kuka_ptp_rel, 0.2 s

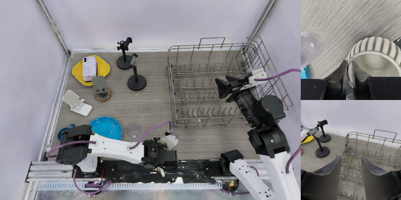R joints 15 34 55 -18 -4 0, 239 -228 392, 94 33 6, 33 -94 0, 35. L joints -90 91 57 -47 -34 -40, 73 36 69, 55 -13 -82, -64 -69 -32, 7. Camera -173 32 968, 50 1 -87, -1 -100 -1

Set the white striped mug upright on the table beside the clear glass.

R: GRIP(35.4)
L: PTP_REL {A1 0.39, A2 -1.25, A3 3.53, A4 -5.85, A5 -0.03, A6 0.07}
L: GRIP(0.0)
